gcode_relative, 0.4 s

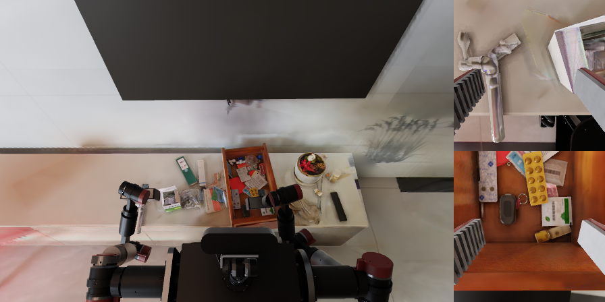R 338 -110 187, 34 4 -94, 12 -99 -1, 70. L 393 400 127, 29 0 -96, 0 -100 0, 70. Camera -102 19 1236, 57 1 -82, 0 -100 -1

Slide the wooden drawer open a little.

T1 G91 G1 X-9.0 Y-0.4 Z-21.7
